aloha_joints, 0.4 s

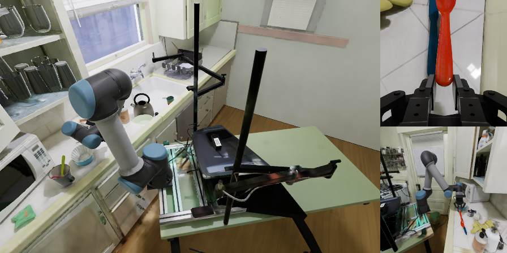R joints -222 -76 133 -153 -125 77, 321 -297 74, -32 -48 -81, -85 52 3, 18. Camera -62 674 954, -13 -75 -65, -99 17 0
[-3.871, -1.325, 2.320, -2.666, -2.181, 1.348, 0.21]

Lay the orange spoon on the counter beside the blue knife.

[-3.906, -1.276, 2.416, -2.836, -2.233, 1.371, 0.00]
